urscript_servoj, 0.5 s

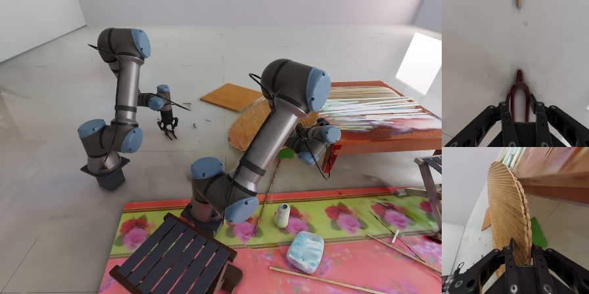R joints -114 -131 -112 7 136 15, 615 -503 175, 67 47 -57, -12 -70 -71, 35. L joints -73 -126 -120 -26 90 -39, 518 312 13, -1 0 -100, 83 -56 -1, 47. Camera -538 -625 908, 71 37 -60, 46 -89 0
servoj([-1.9952, -2.2830, -1.9511, 0.1301, 2.3713, 0.2593]) # right
rq_move(154) # right
servoj([-1.2702, -2.1924, -2.0967, -0.4589, 1.5672, -0.6796]) # left
rq_move(119) # left

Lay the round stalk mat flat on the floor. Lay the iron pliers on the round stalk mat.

servoj([-2.0375, -2.2828, -1.9063, 0.0399, 2.5136, 0.2185]) # right
rq_move(254) # right
servoj([-1.2702, -2.1178, -2.0964, -0.5326, 1.5672, -0.6796]) # left
rq_move(236) # left
